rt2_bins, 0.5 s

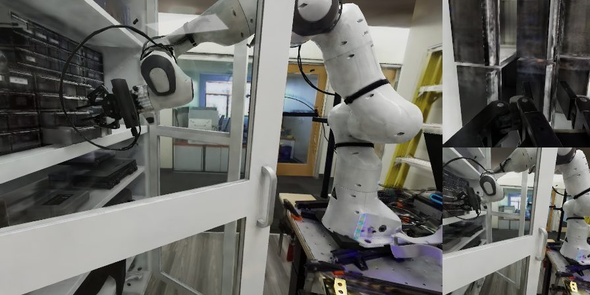R 833 -19 87, 95 14 -27, 27 3 96, 32. Camera 375 579 126, 4 -98 -20, -100 -6 5

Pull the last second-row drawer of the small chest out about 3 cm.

0 109 104 130 127 128 124 163
